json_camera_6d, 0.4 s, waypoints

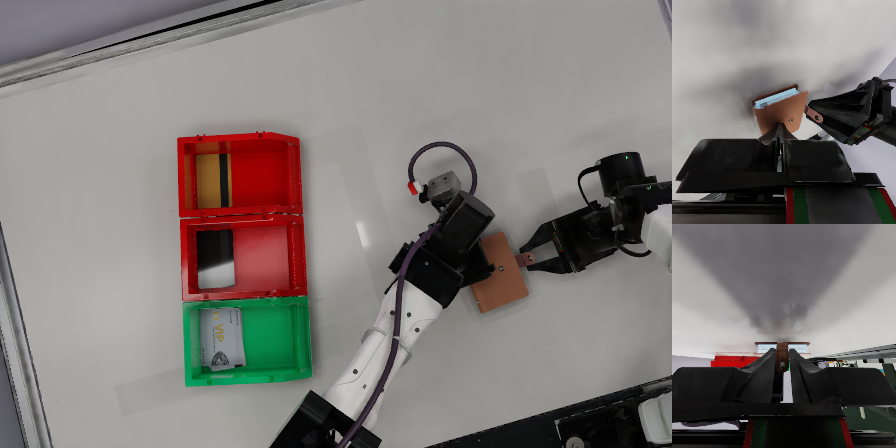R 302 49 1140, -38 26 89, 37 92 -11, 20. L 222 66 1128, 47 -8 88, 81 -36 -47, 0. Camera 1162, 0 -11 -99
{"right": {"position": [0.302, 0.049, 1.140], "rotation": [0.847, -0.285, 0.448, 0.368, 0.924, -0.108], "gripper": 0.020}, "left": {"position": [0.222, 0.066, 1.128], "rotation": [-0.356, -0.929, 0.103, 0.806, -0.361, -0.469], "gripper": 0.000}}

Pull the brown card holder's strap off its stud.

{"right": {"position": [0.302, 0.047, 1.139], "rotation": [0.850, -0.277, 0.449, 0.359, 0.927, -0.108], "gripper": 0.017}, "left": {"position": [0.219, 0.067, 1.130], "rotation": [-0.359, -0.927, 0.109, 0.817, -0.369, -0.443], "gripper": 0.000}}
